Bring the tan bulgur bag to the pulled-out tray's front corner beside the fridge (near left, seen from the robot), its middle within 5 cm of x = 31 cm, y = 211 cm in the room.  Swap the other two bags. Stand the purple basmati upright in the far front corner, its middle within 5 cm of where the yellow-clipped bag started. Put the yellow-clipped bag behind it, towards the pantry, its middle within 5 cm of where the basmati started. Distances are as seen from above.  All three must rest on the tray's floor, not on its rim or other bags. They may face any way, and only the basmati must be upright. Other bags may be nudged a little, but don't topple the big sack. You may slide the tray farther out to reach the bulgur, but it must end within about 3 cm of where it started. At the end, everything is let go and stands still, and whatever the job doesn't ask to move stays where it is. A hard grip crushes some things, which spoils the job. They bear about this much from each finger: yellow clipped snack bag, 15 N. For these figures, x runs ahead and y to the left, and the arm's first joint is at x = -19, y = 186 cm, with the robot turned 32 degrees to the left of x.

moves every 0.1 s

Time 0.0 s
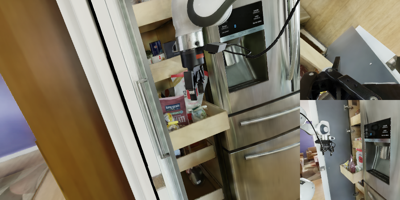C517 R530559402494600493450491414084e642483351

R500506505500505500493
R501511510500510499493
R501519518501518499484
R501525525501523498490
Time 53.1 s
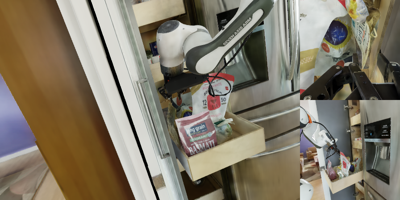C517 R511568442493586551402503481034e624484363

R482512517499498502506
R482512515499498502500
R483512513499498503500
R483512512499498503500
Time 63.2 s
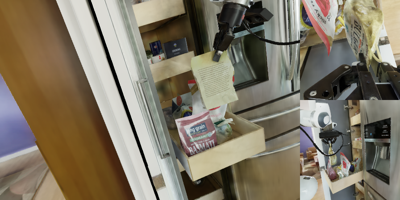C517 R555531413450586505494503400013e690500350

R527511488498482501490
R522521490497485502490
R516531490498488502490
R514542490498489501490
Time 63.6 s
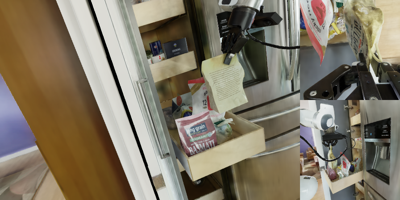C517 R562538412449586497509501400013e696505351

R509534491498492501490
R504535494499495502490
R500537497500498503490
R498543498501499503490
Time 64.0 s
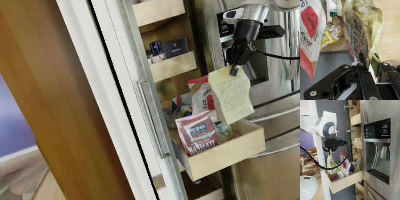C517 R565549410450586492514499401013e698508351

R498536499
R498537499
R498539500
R498544501
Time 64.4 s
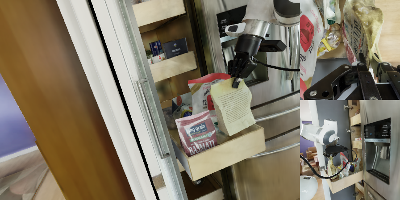C517 R565561410450586492515499401013e699509351

R498536500
R498537500
R498537501
R498537502
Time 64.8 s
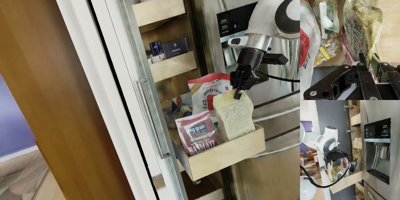C517 R565572409449586492515500401013e699509351

R498532502
R497528502
R497524503
R497522503
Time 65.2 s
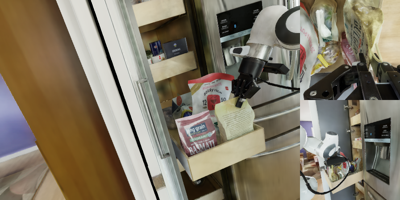C517 R565579409449586492515500401013e698508351

R497518503
R497515503
R498514503
R498513503
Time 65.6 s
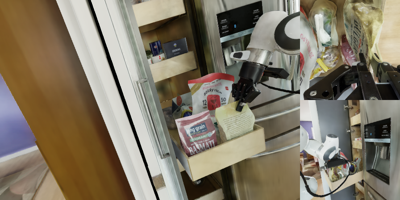C517 R565583409449586492515500401013e697507352

R498513502
R498514502
R498511502
R498510501
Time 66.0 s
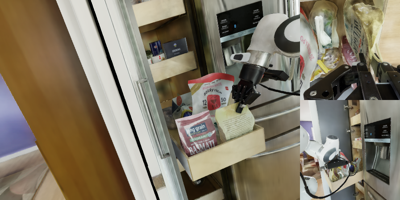C517 R565585409448585492514500401013e697507352

R498510501
R498509500
R499509500
R499509500
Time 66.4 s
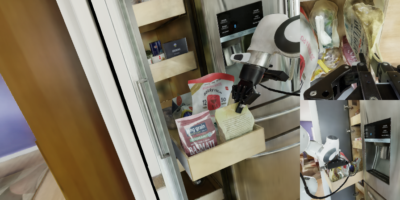C517 R564585410448585493514500401013e697507352

R499509500
R499509499
R499508498
R499507497
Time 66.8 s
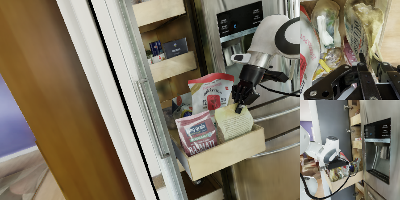C517 R564585410447585494514501401013e697507353

R500507497
R500507497
R500507497
R501507497
R501507497
R501507497
R501507497
R501507497
R501507497
R501507497499499498521
R501507497499499498521
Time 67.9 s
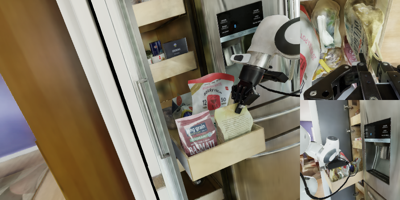C517 R564586410447585494514501401017e697506353

R501507496499499498521
R500504497499500499512
R499499498
R499495500
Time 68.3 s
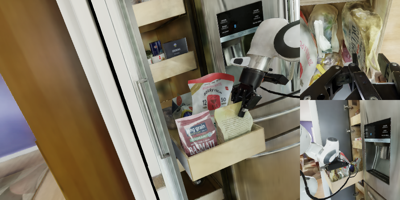C517 R564589410449586493515501401034e696505354

R499494500
R499494500
R499494500
R499495500
R499495499
R500497499
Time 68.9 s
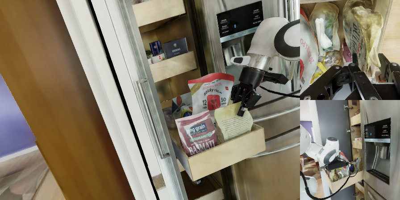C517 R564587410448585494515501401034e696506353

R499483497
R499470496
R496458489498505497500
R493452483496510495500
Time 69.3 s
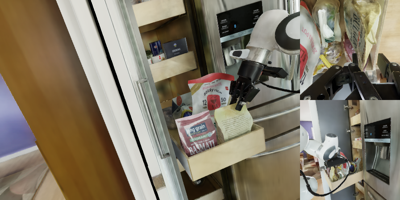C517 R563579409448585495512501401034e698507352

R490467477494516493500
R488485474493520491500
R488501473492523489500
R489509475491525488500
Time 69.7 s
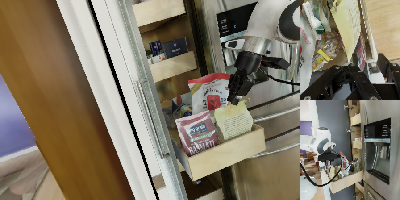C517 R558571401451587499493495400034e696506348

R489513477491526487500
R490514479491526487500
R489516481492526487500
R489518483492527487500
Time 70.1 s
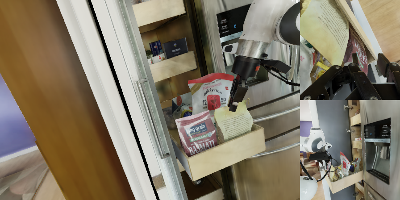C517 R554573393459591503467489406034e690502344

R488525486494527488492
R489532487495528488492
R488539490497528489486
R486544492498529490492
